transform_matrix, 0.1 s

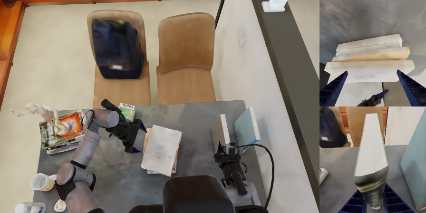R 364 -278 131, 90 0 -43, 0 -100 0, 26. L 396 127 137, -16 -47 -87, 95 -32 0, 103. Camera 80 57 1268, 41 -2 -91, -6 -100 0
right matrix: 0.428 0.000 0.904 0.364 -0.003 -1.000 0.001 -0.278 0.904 -0.003 -0.428 0.131; gripper: 0.026
left matrix: 0.276 0.948 -0.157 0.396 0.821 -0.318 -0.475 0.127 -0.500 0.002 -0.866 0.137; gripper: 0.103

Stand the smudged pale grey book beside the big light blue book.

right matrix: 0.432 0.000 0.902 0.363 -0.001 -1.000 0.000 -0.278 0.902 -0.001 -0.432 0.128; gripper: 0.000
left matrix: 0.276 0.948 -0.157 0.396 0.822 -0.317 -0.474 0.126 -0.499 0.002 -0.867 0.137
